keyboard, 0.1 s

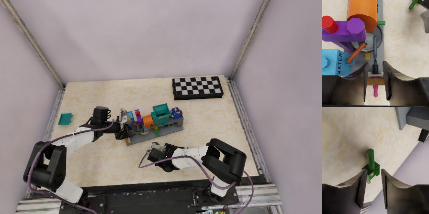R 103 939 361, 21 71 67, 24 -71 67, 32. L -158 878 446, 83 49 25, 30 -1 -95, 32. Camera 983, 0 83 56, 100 0 0

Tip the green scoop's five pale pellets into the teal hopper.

R> d1 f2 w2
